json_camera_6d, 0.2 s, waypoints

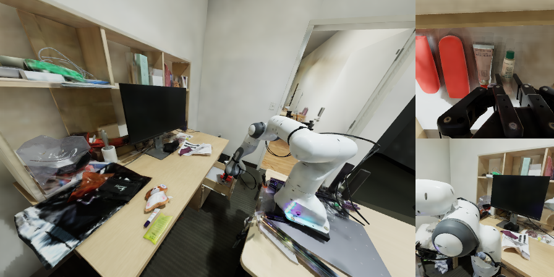R 163 431 1195, -27 83 48, -45 33 -83, 20. Camera 554, 12 -90 -42
{"arm": {"position": [0.163, 0.431, 1.195], "rotation": [0.849, 0.444, -0.286, -0.452, 0.330, -0.828], "gripper": 0.020}}

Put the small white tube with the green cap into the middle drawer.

{"arm": {"position": [0.159, 0.440, 1.204], "rotation": [0.858, 0.436, -0.272, -0.432, 0.325, -0.841], "gripper": 0.000}}
